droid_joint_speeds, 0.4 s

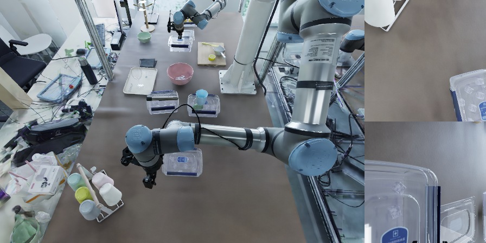R joints 41 -71 106 -120 95 51, 454 -486 110, -2 -61 -79, -2 -79 61, 32. L joints -94 -93 -91 -77 -137 22, 486 843 251, -6 -3 -100, -23 -97 5, 88. Camera 368 1123 1015, 3 -59 -81, -100 -4 0

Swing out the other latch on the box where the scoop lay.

[-0.04, 0.10, -0.04, -0.06, 0.00, 0.04, 0.63, 0.00, 0.00, 0.00, 0.00, 0.00, 0.00, 0.00]
